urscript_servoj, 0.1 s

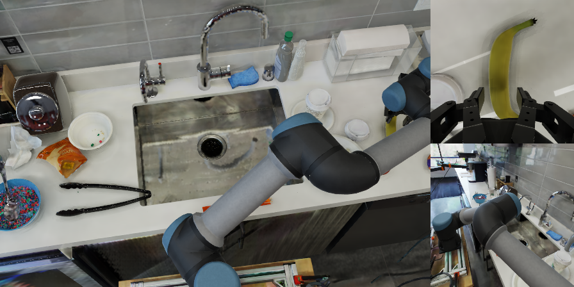R joints -242 -31 44 -103 -90 -44, 510 -689 240, 0 0 -100, -32 -95 0, 46. Camera -210 31 1531, 48 -6 -88, -12 -99 0
servoj([-4.2313, -0.5457, 0.7652, -1.7926, -1.5741, -0.7598])
rq_move(117)

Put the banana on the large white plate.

servoj([-4.2226, -0.5056, 0.7656, -1.8327, -1.5740, -0.7700])
rq_move(116)
